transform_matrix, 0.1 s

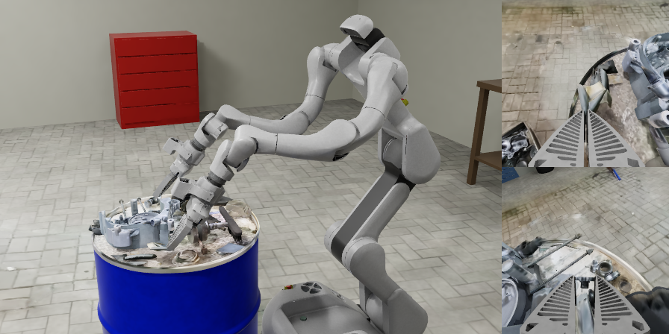R 694 -203 75, 56 -27 -78, -58 -80 -14, 33. L 737 207 70, 55 -10 -83, -17 -98 0, 3. Camera 1021 1686 865, -32 -88 -34, -94 34 0
right matrix: 0.591 -0.578 0.563 0.694 -0.527 -0.805 -0.273 -0.203 0.611 -0.136 -0.780 0.075; gripper: 0.033
left matrix: 0.816 -0.174 0.551 0.737 -0.144 -0.985 -0.098 0.207 0.559 0.000 -0.829 0.070; gripper: 0.003

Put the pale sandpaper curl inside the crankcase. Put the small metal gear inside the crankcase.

right matrix: 0.609 -0.550 0.572 0.695 -0.506 -0.824 -0.254 -0.202 0.611 -0.135 -0.780 0.080; gripper: 0.032
left matrix: 0.809 -0.192 0.556 0.740 -0.159 -0.981 -0.108 0.203 0.566 -0.001 -0.824 0.093; gripper: 0.001
